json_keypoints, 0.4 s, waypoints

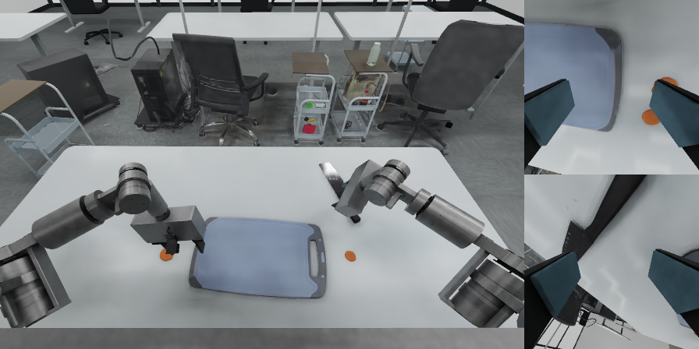R 575 -259 89, 44 11 -89, -79 52 -33, 70. L 398 210 91, -4 -17 -99, 2 99 -17, 78. Base. Camera 71 0 729, 69 0 -73, 0 -100 0
{"right": {"points": [521.5, -272.4, 195.5, 610.2, -282.3, 103.5, 539.1, -235.2, 74.1]}, "left": {"points": [402.9, 229.8, 208.8, 398.8, 258.1, 82.4, 396.4, 161.7, 98.7]}, "base": [0.0, 0.0, 0.000]}

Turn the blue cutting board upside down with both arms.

{"right": {"points": [497.6, -259.6, 203.5, 594.0, -254.9, 117.4, 508.1, -236.4, 76.7]}, "left": {"points": [394.8, 207.1, 208.8, 402.7, 239.3, 83.4, 381.4, 144.1, 96.3]}, "base": [-0.1, -0.1, 0.000]}
